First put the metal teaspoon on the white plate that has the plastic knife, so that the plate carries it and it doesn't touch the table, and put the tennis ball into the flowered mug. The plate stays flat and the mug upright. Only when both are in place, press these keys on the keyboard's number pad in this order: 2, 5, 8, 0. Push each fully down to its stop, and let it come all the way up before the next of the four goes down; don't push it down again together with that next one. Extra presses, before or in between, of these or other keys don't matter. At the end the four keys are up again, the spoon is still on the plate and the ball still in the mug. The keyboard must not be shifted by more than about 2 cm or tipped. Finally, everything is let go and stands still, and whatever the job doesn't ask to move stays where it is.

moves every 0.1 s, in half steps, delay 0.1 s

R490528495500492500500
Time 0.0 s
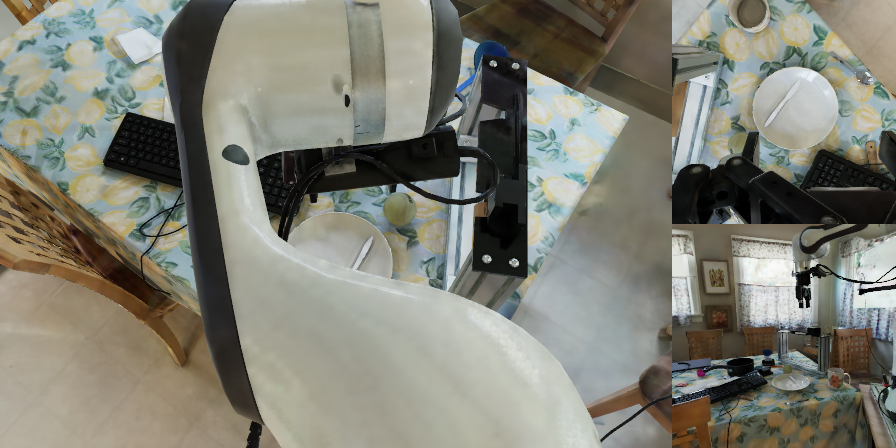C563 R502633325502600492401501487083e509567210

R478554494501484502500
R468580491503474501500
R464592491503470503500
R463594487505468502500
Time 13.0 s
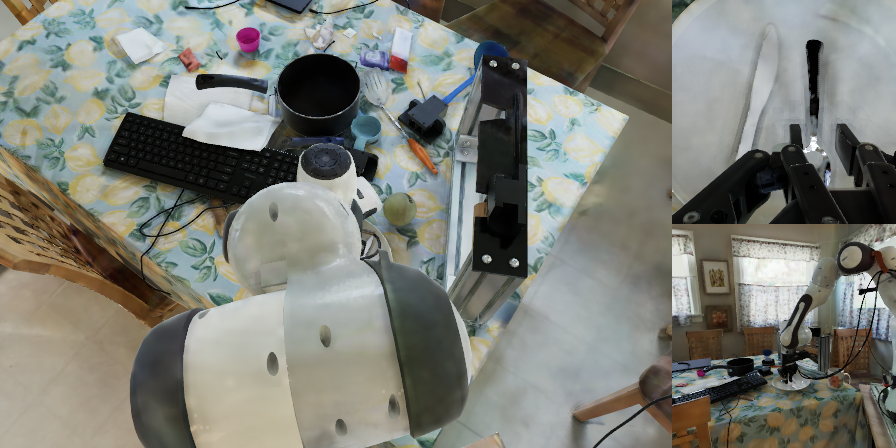C563 R494733348500600500403500526031e492586265

R583430551500480500535
R584446549498480501534
R584460551497478499539
R583470553497478499530
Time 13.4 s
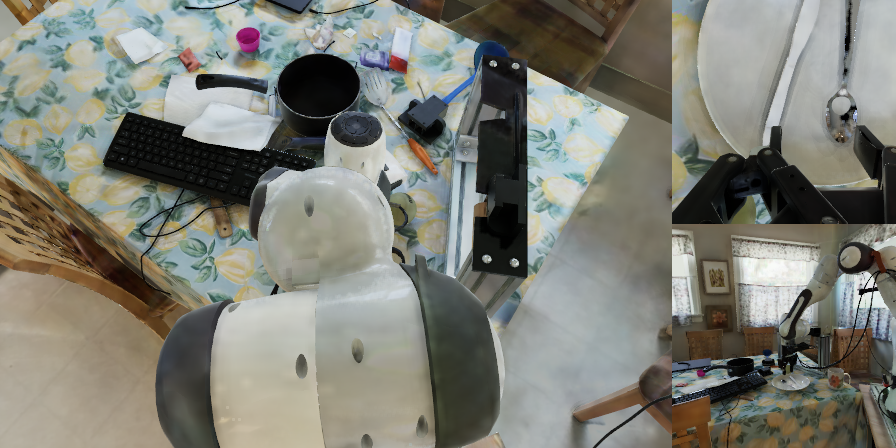C563 R505726356499600500402499521057e496585265

R578480557499478498522
R577486558499478498513
R571490556499478498505
R561490551497480499500
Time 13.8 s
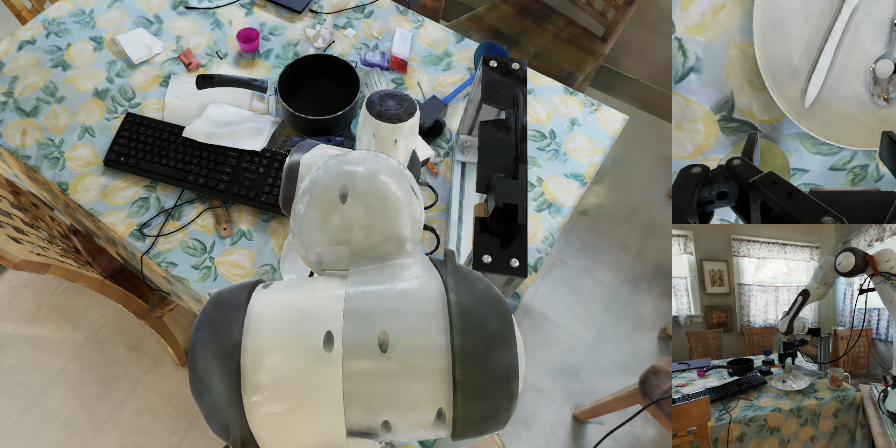C563 R516723363499600501401499514083e500588269

R552488544497482499500
R535488534497484499500
R528488528499486498500
R524490523499486498500
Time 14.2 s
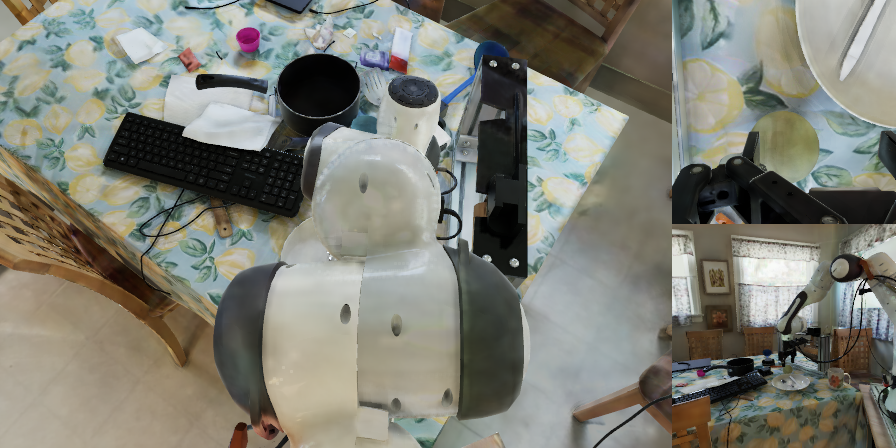C563 R523724368500600500400500509083e502591272

R523490521500488500500
R524490518498488501500
R524488518498488501500
R524488518500488500500
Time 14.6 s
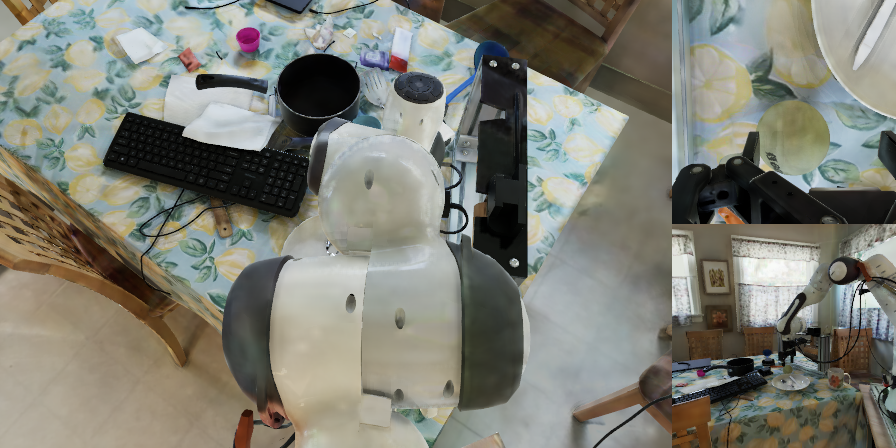C563 R525725371500600500400500507083e503593274

R523488519500488500500
R517488515500490500500
R513486510500492500500
R509484507500492500500
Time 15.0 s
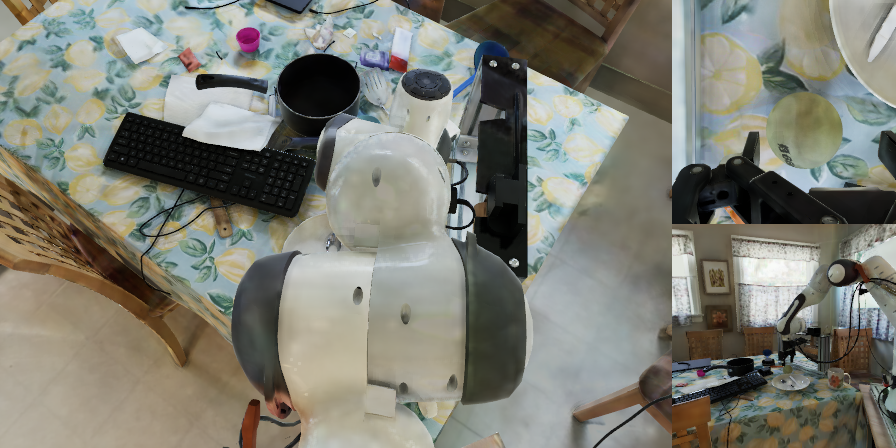C563 R528725373500600500400500505083e505594276

R507484506498492501500
R506482504498492501500
R506482504500492500500
R506484504500494500500
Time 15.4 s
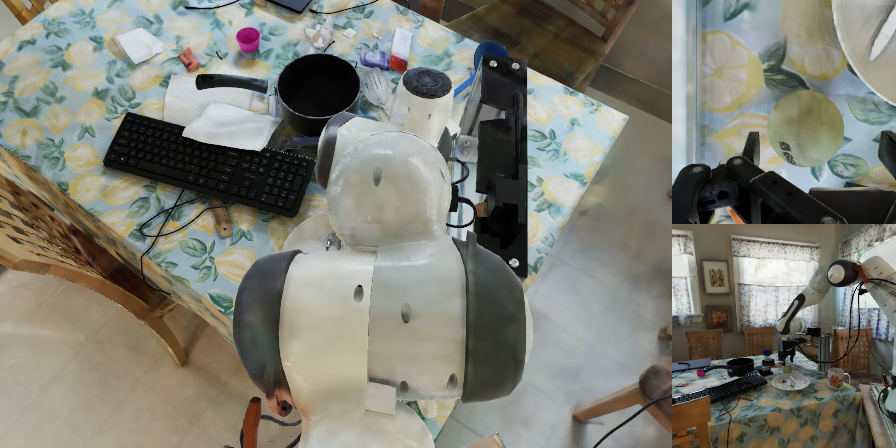C563 R528725373500600500400500504083e505595276

R504488500
R501492497
R500494496
R500496496
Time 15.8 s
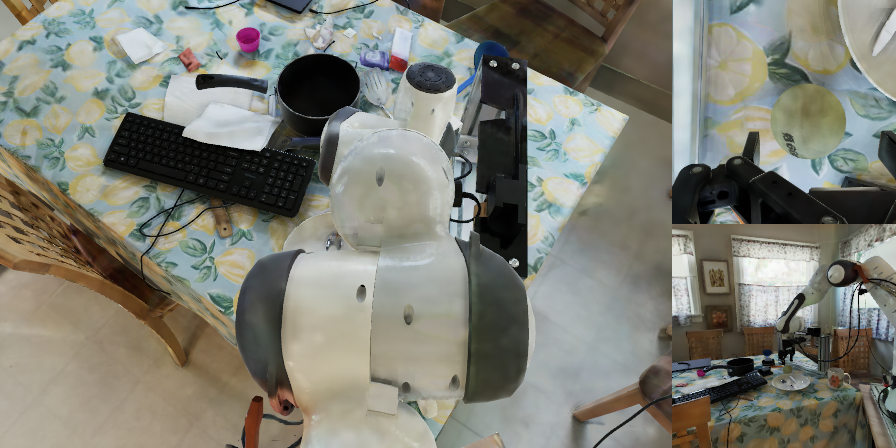C563 R529724374499600500400499502083e505595276

R500496496
R500496496
R499496496
R499496496
R499498496
R499498496
R499500496
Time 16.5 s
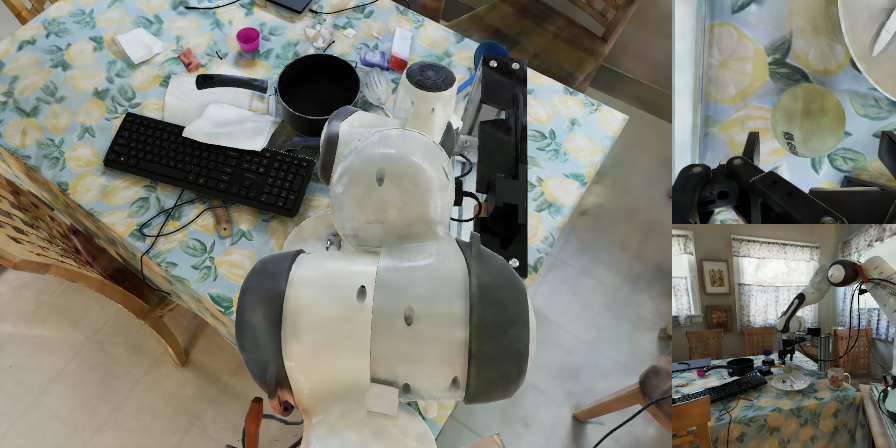C563 R529723374500600500400500501083e505594276

R499502496
R499502496
hold
hold
hold
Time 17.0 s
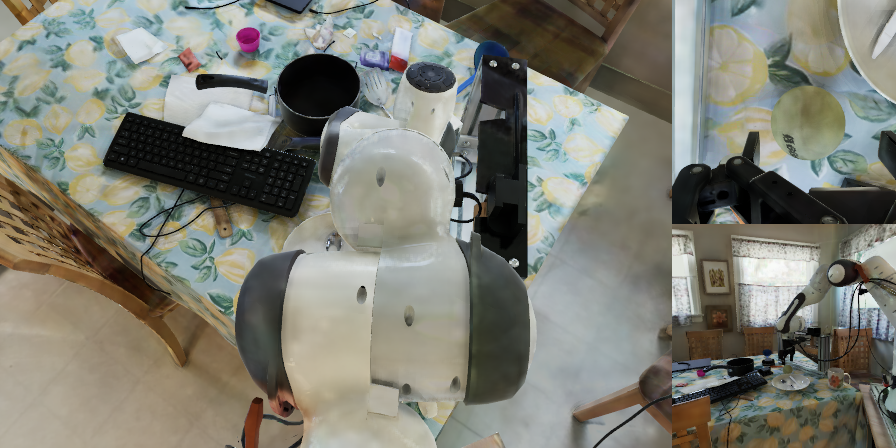C563 R529723373499600499400499501083e505594276

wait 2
R501512502
R501522504
R502528506
R502530510
R503534514
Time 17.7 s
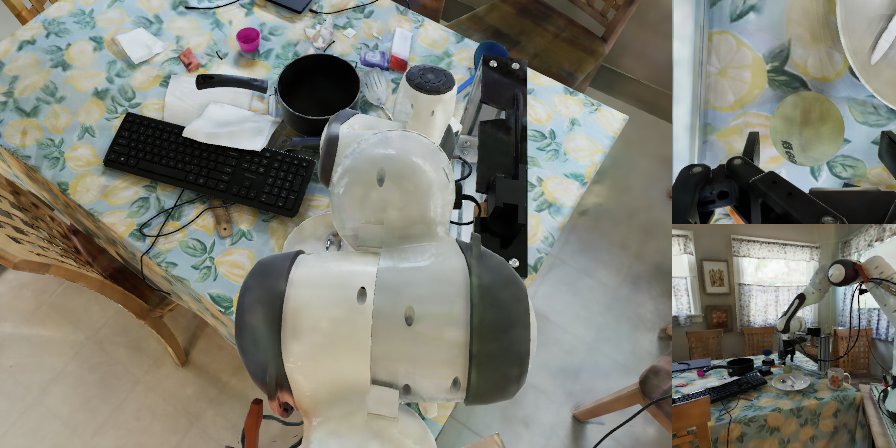C563 R529724372499600499400499501083e505594276

R505536517
R507538519
R508540520
R509534522
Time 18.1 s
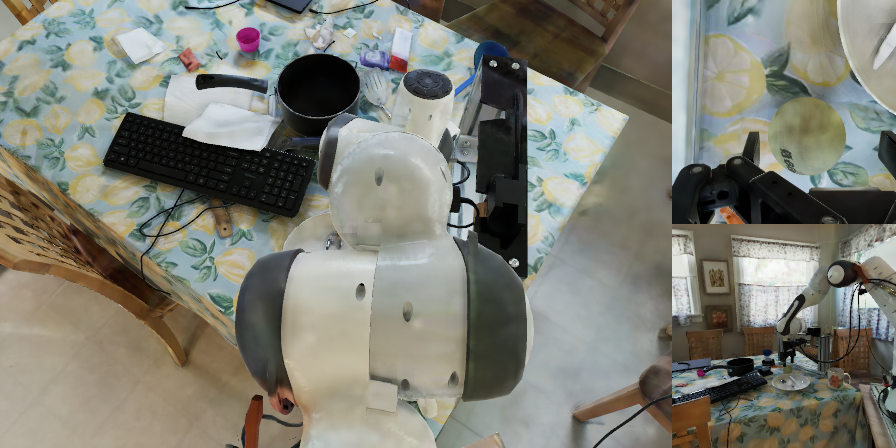C563 R528727372500600498400500501083e505595276

R507528523
R507522523
R505518524
R505518524
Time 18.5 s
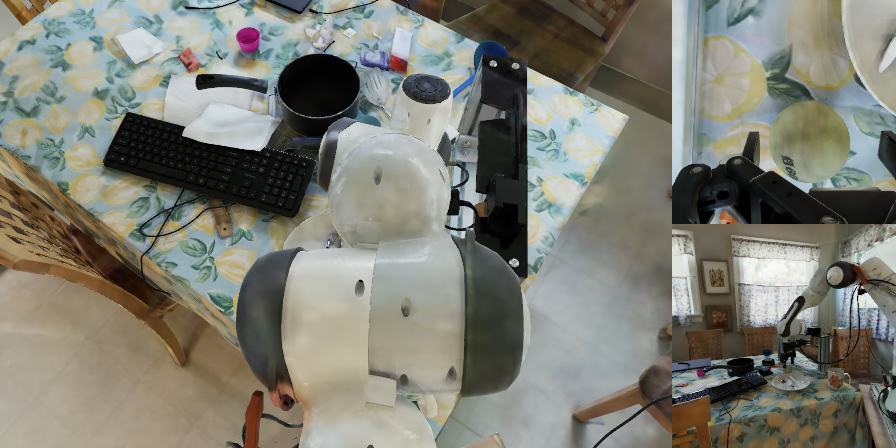C563 R529728371500600498400500501083e505596277

R504516522
R503514518
R501508513
R498502507
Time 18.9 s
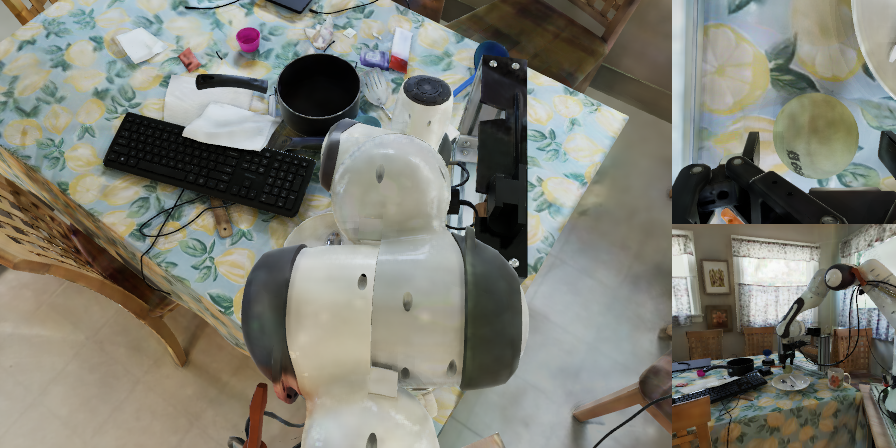C563 R530730374500600499400500501083e505598279

hold
R497496499
R499496496
R498496494
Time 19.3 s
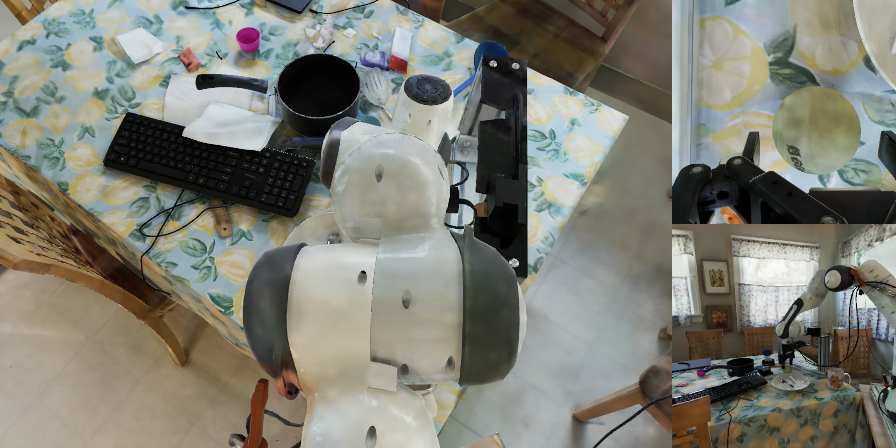C563 R529731375500600500400500502083e506599279

R498498494
R498498494
R500498494
R500498494
R500498494
R500498494
R500498494
R500498494
R500496494
R499496496
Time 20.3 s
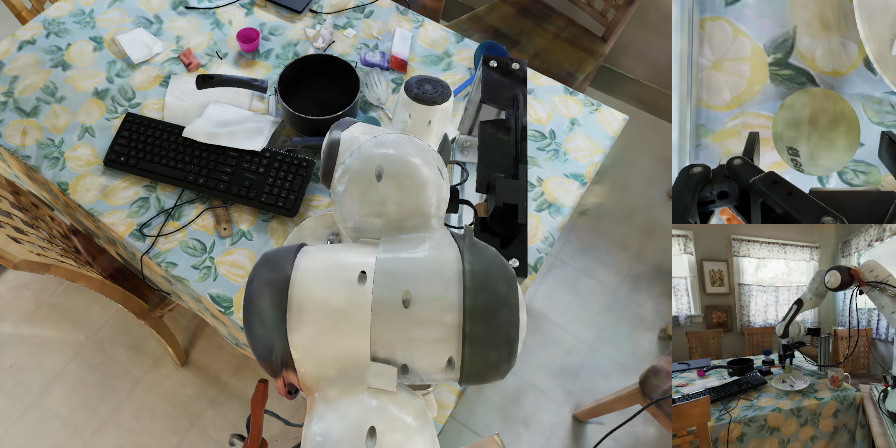C563 R529731375500600500400500501083e505599279

R499496498
R499496498
R499496498
hold
hold
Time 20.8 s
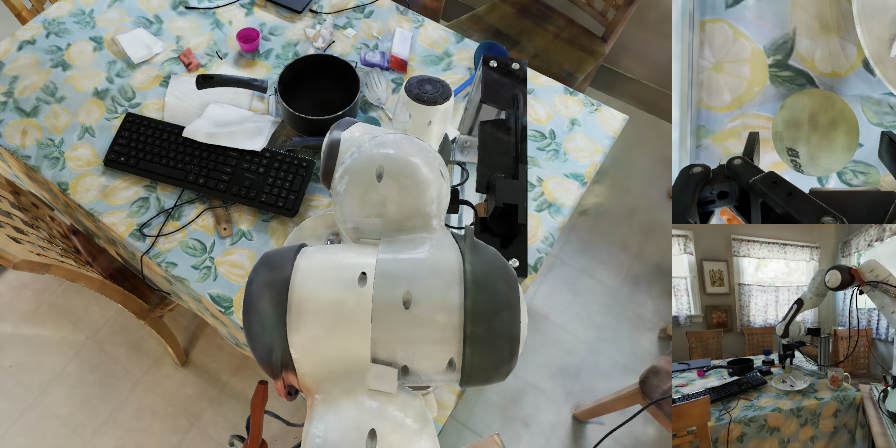C563 R529731375500600500400500502083e506599279

hold
hold
hold
R500500500500500500460
R500500500500500500460
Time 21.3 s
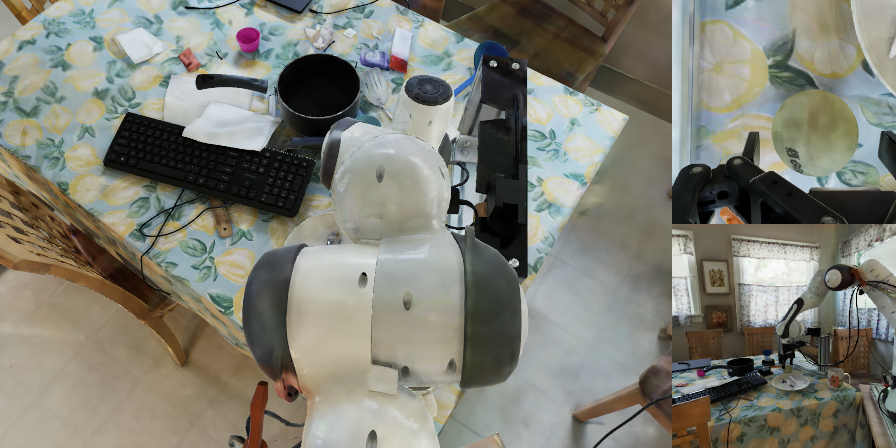C563 R529730374499600500400500502082e506598279

R500500500500500500460
R500500500500500500460
R500500500500500500460
R500504500499500498460
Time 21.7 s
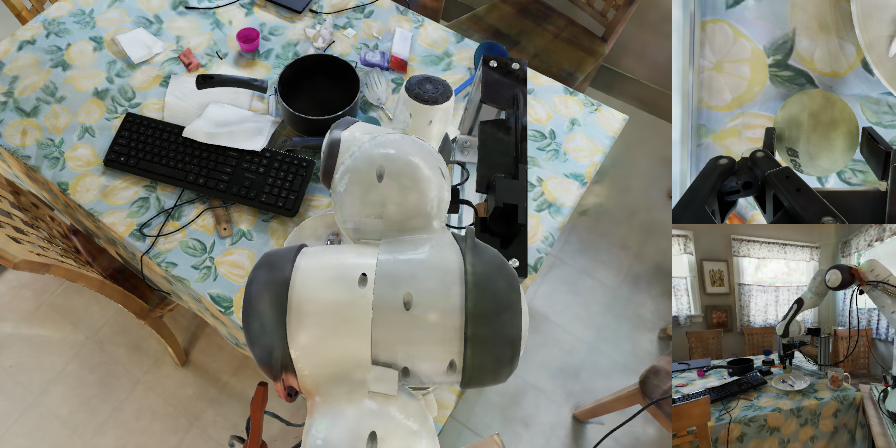C563 R529730374499600500400499502061e506598279

R501502502499500498460
R501502502500500500460
hold
hold
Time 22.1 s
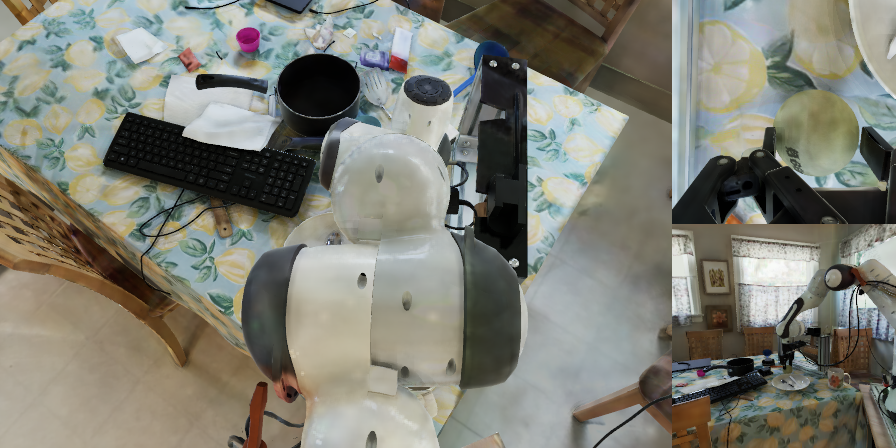C563 R529730374499600500400499501061e505598279

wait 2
R490478502
R479456502
R458424486
R438398468499504498490
R434400442497506499490
R438414419497508497490
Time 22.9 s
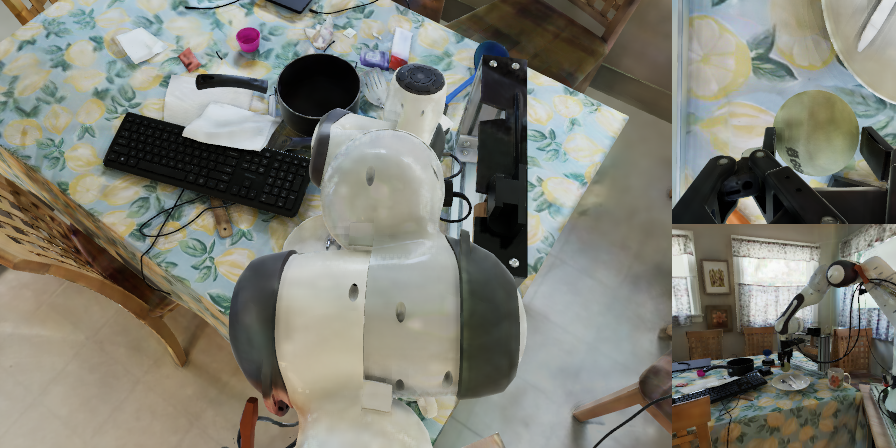C563 R525725375499600501400499500061e504595276

R447430403497508497490
R466454414497508497490
R470464413497508497490
R472468412499508496490
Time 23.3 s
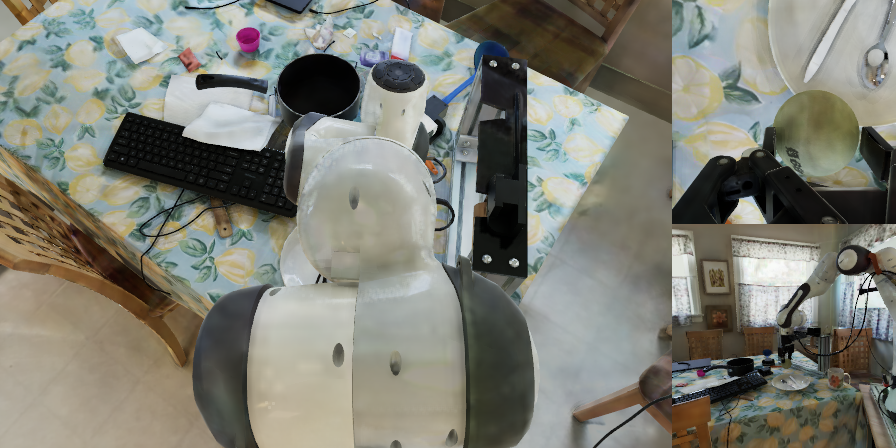C563 R515714365498600500400498503061e501585265

R467468405500508496490
R474472422502508495490
R477468419505508496490
R482466415505508496490
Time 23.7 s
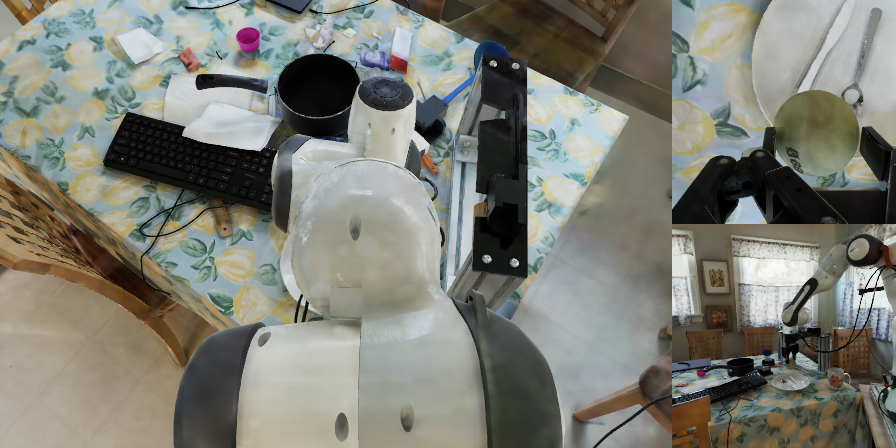C563 R510711353498600498400498505061e501579256

R485464407505508496490
R489468423505506496490
R498466419505506496490
R508466417505508496490
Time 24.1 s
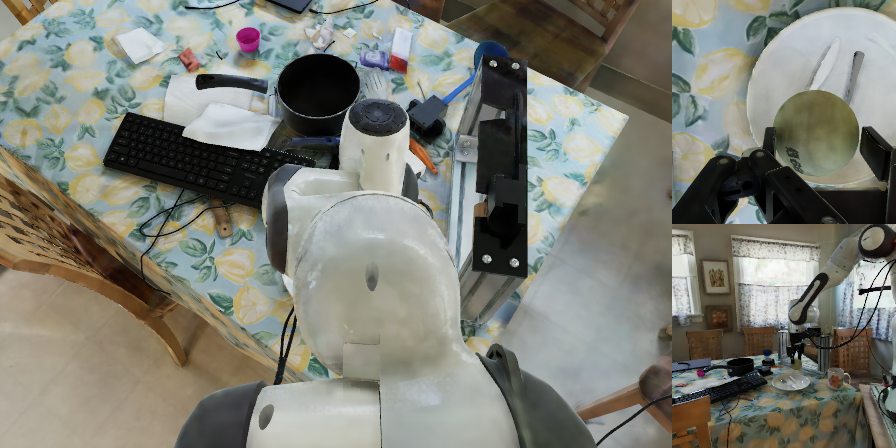C563 R508708342498600497400499507061e503573247

R515466408505508496490
R514470426506506498490
R520468425507506497490
R531468426507508497490
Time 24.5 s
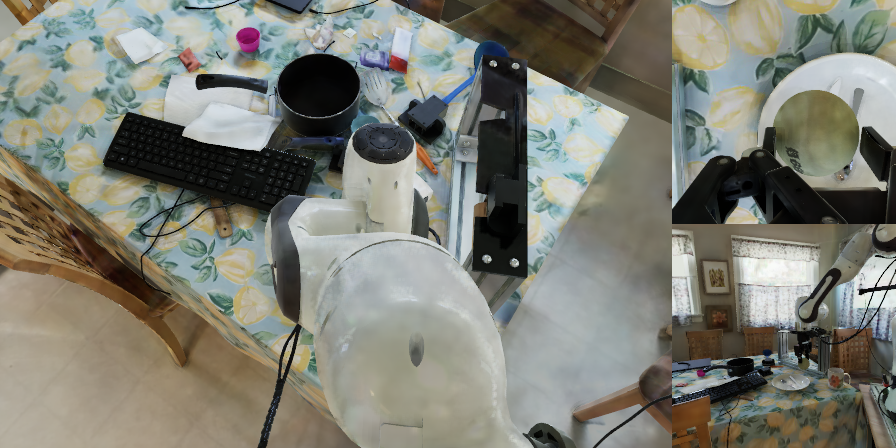C563 R509705330499600497400499509061e506570236

R541468419507508497490
R537472436507508497490
R540470433507508497490
R543468429507508497490
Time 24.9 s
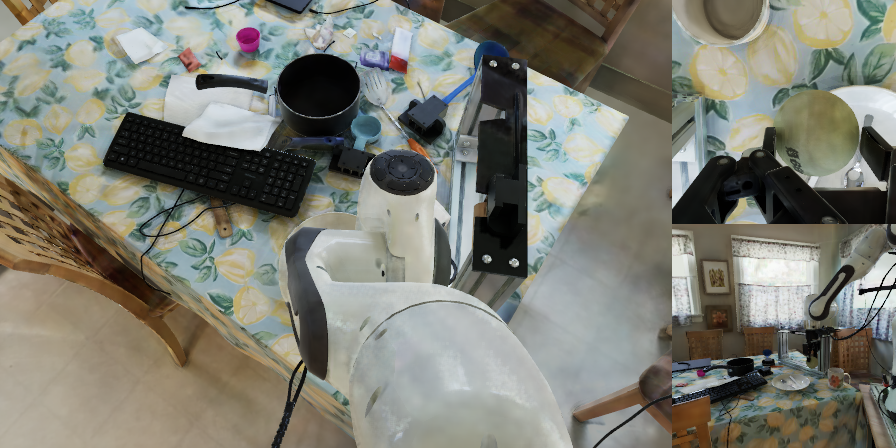C563 R514703319499600497401499511061e511568225

R548468421506508498490
R541470434506506498490
R541472430504508499490
R540474428503506497490
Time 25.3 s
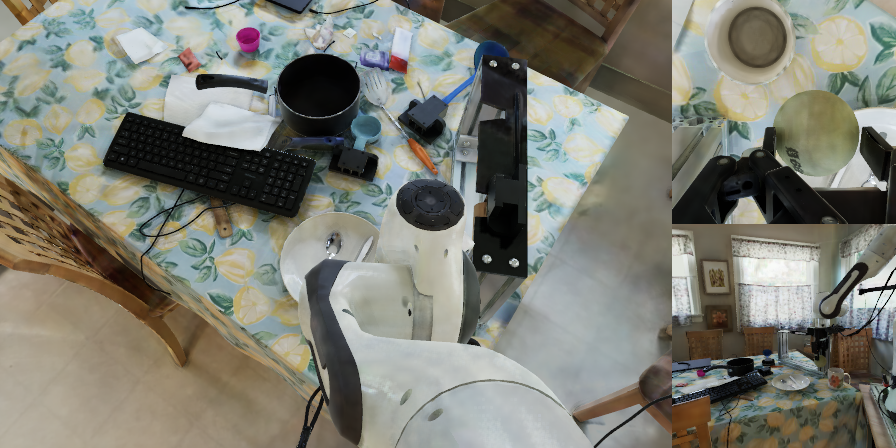C563 R519701310498600499401499514061e514567213

R542476427503506497490
R543478434503506497490
R532480451503506497490
R526490462503504497490
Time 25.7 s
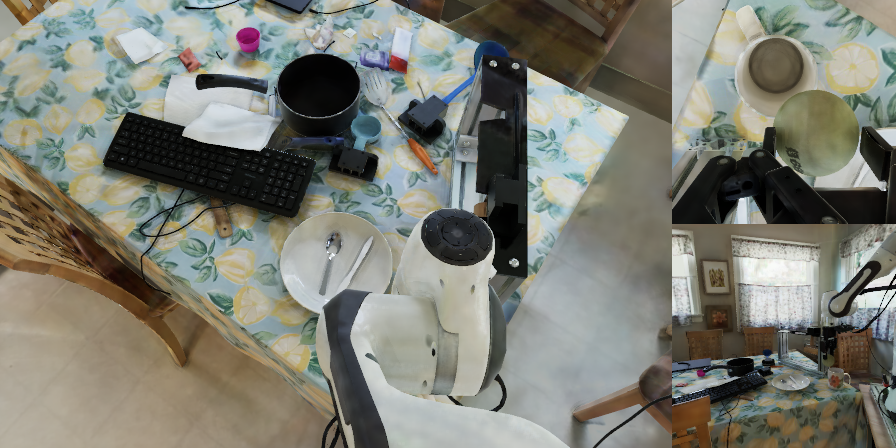C563 R524700300498600499401498516061e516568203

R523498472502502495490
R523506476502502495490
R525508482502502495490
R523506487502502495490
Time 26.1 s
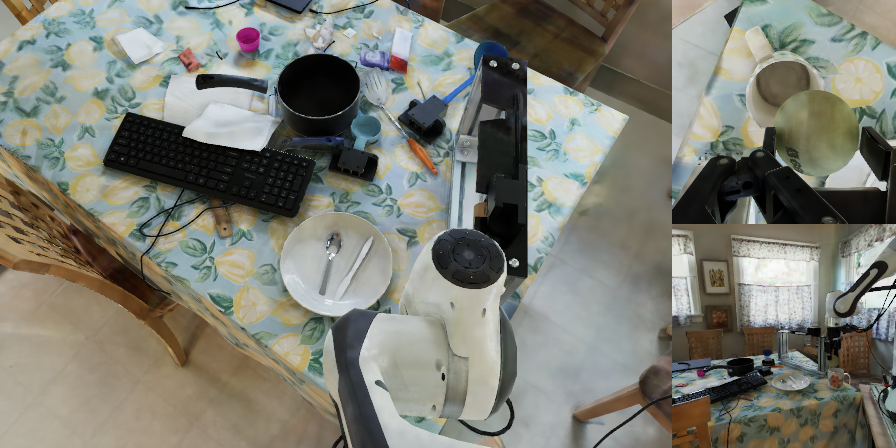C563 R526700295497600498402498517061e516569198

R522506491504502494490
R524504495506502493490
R524506495507502495490
R523502498507502495490
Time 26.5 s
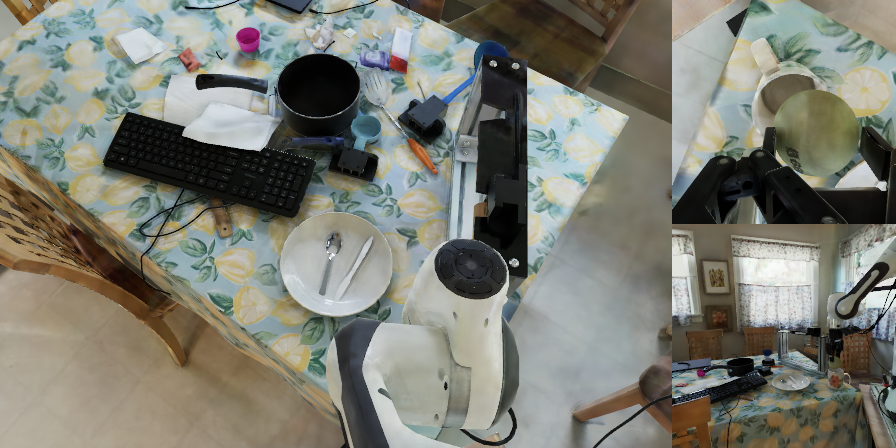C563 R527702293498600497402498518061e516569197

R520498501507502495490
R517494506507500495490
R516492507505500496490
R516492509505500496490
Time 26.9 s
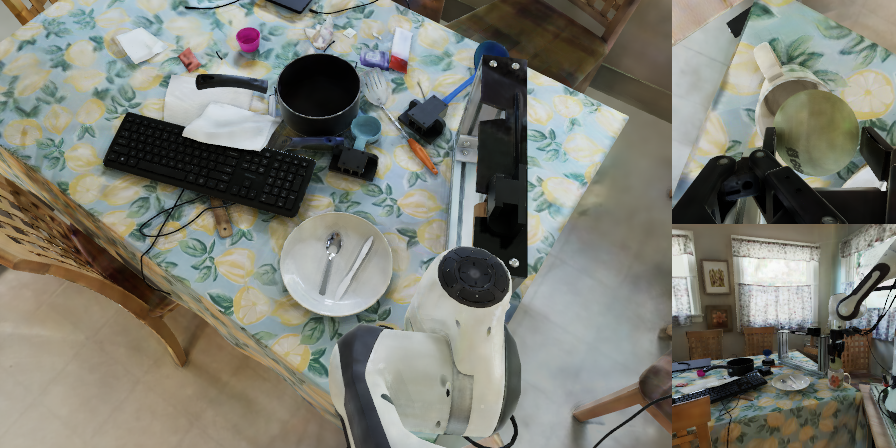C563 R527704292498600498402498519061e516569197

R516492509504500494490
R514492508505500496490
R510494505
R505496502
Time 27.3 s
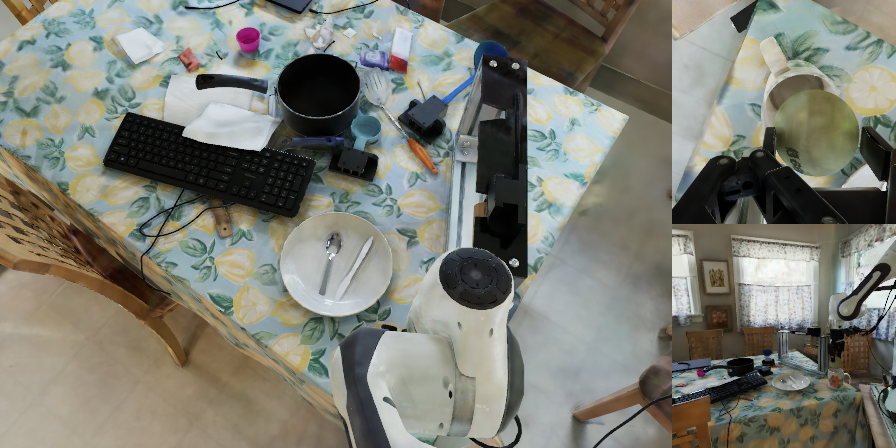C563 R529703293499600499402499518061e516569197

hold
hold
hold
hold
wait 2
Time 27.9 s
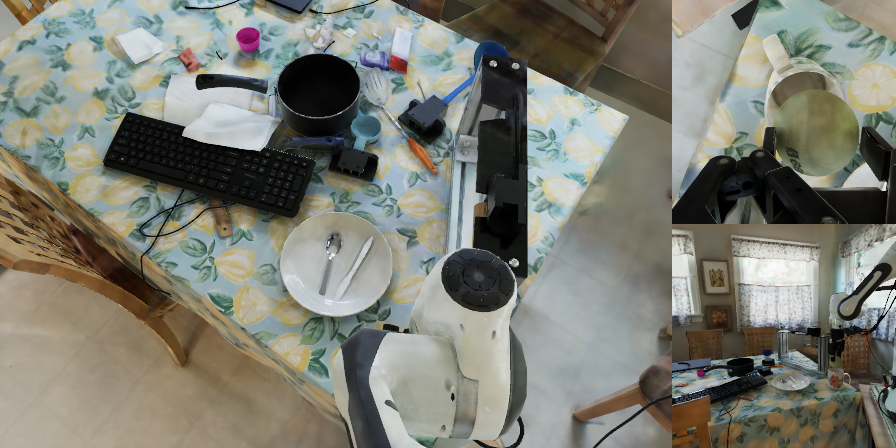C563 R530702293499600500402499518061e515569196

hold
hold
R500520500
R500538500
R502540499
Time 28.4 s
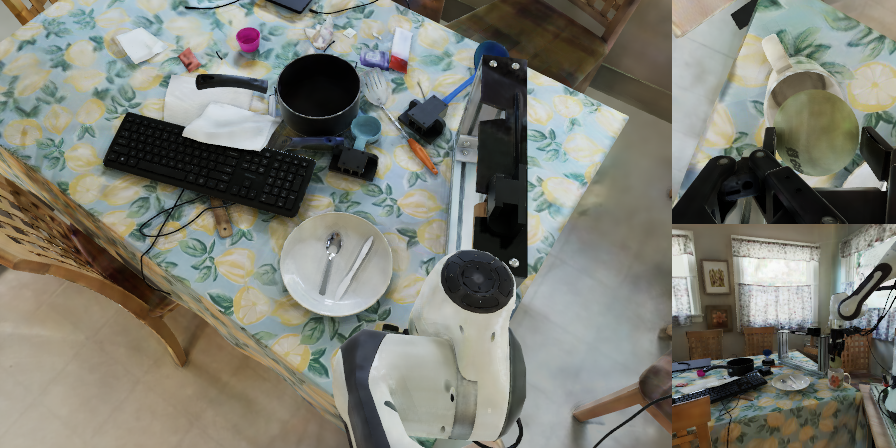C563 R529703293499600501402499519061e515569196

R504548499
R504548500
R505546502
R505542502
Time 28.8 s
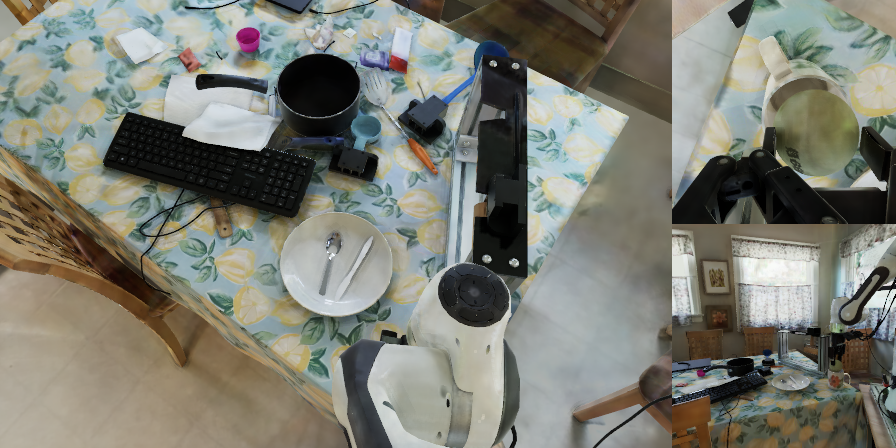C563 R529708292499600502402499520061e516569201

R505534502
R506530504
R503528503
R503528503
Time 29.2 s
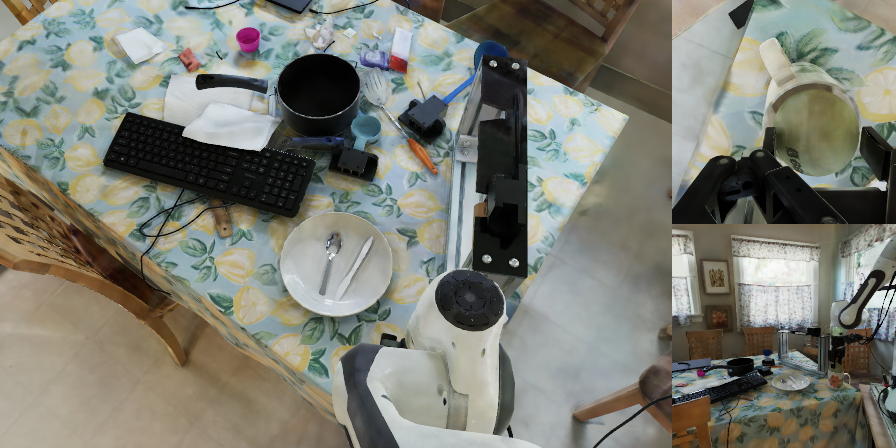C563 R530712292500600501402499520061e516568206

R503528503
R503526503
R503520503
R501516504
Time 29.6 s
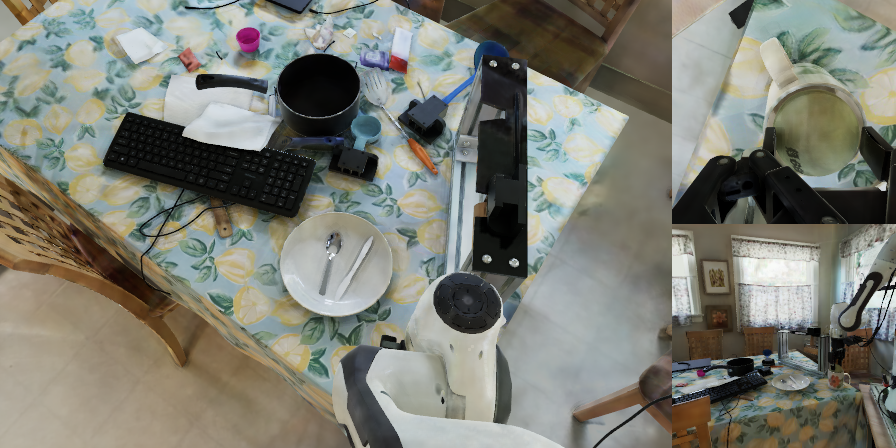C563 R530715292500600501402500520061e516567209

R501512504
R501510504
R501508504
R501508504
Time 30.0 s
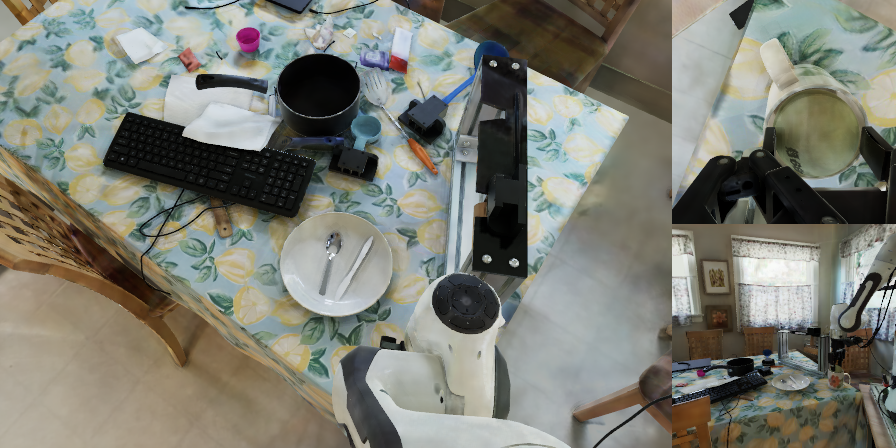C563 R530715292500600501402500520061e516567211

R501506504
R502504506
R502502506
R502500506
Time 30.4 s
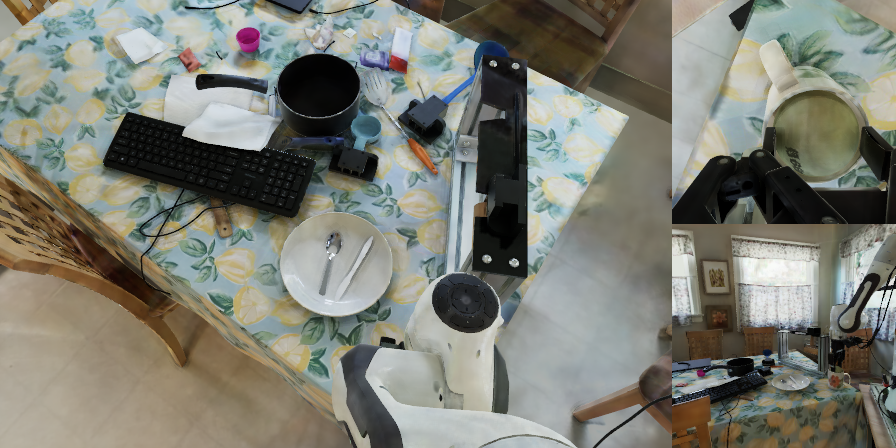C563 R530716292500600500402500519061e516567212

hold
hold
hold
hold
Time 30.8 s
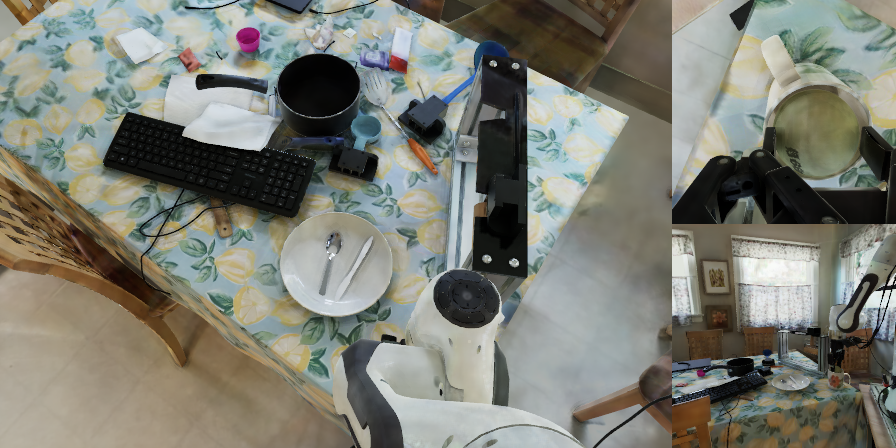C563 R530717293500600500402500518061e516567214

hold
R499498498500500500515
R499498498500500500515
R499498498500500500515
R499498498500500500510
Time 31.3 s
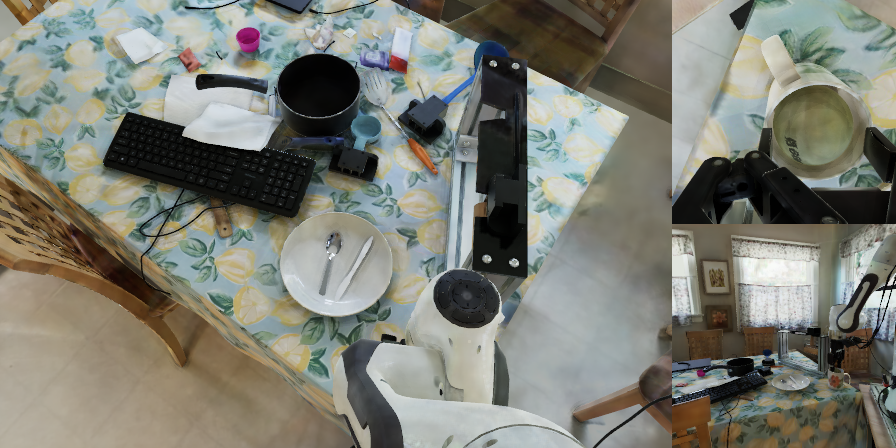C563 R530717293500600500402500518070e516567214

hold
hold
hold
hold
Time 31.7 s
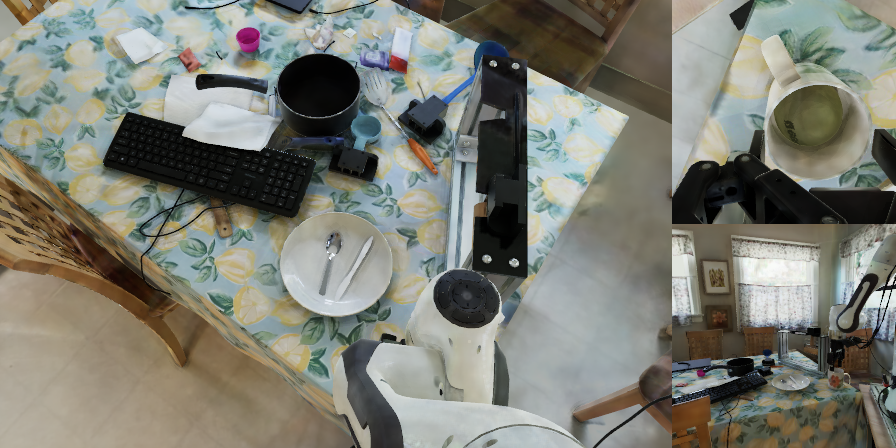C563 R530716293500600500402500518076e516567213

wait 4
R492480507
R485460517
R469458540504502499500
R456462563507504497500
R446474571509506496500
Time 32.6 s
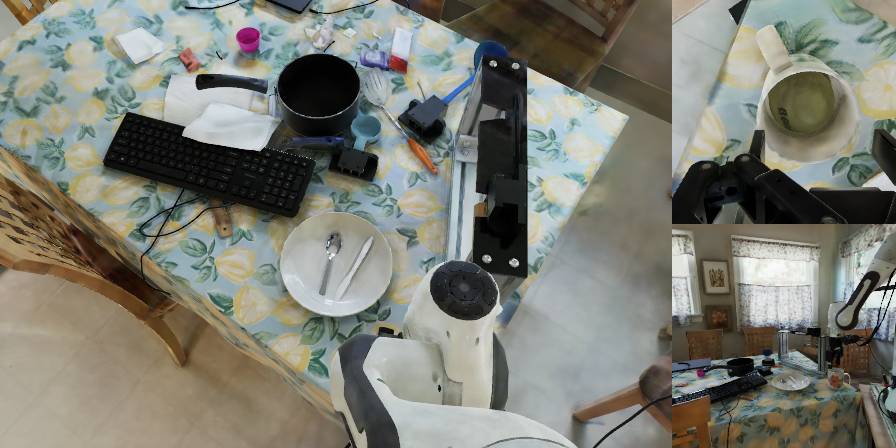C563 R528712296500600502401500517076e515567211

R440492577509508496488
R440504582509508496488
R443514589510508494490
R458522573507508495500
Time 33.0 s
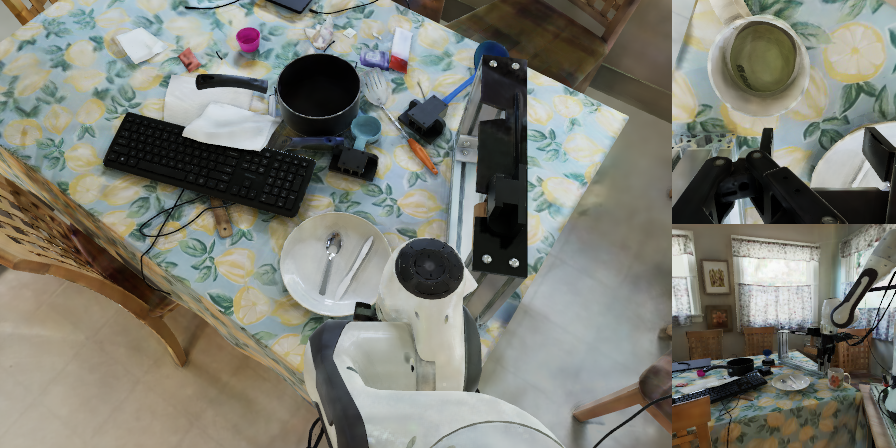C563 R520708306501600508402500518064e514567212

R457526577507508495486
R454528580509508494486
R448528591510508494489
R455528576509508494500
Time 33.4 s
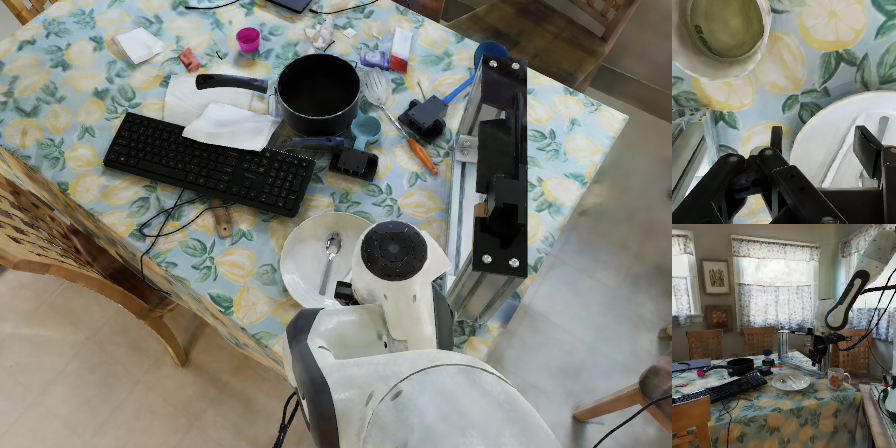C563 R513709316503599513402501520051e511567221

R454530578509508494487
R454530580509506494486
R449528589510506494488
R457528575509504494500
